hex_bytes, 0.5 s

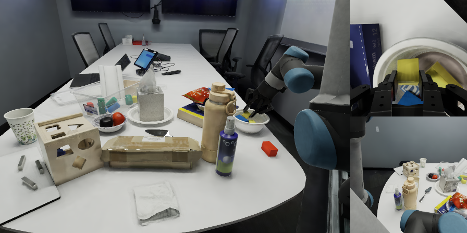R 337 369 842, -35 90 27, 64 43 -63, 25. Camera 437, 1 43 90, 100 -2 0

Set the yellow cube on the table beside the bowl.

75B6CD61B7C383A855FFB
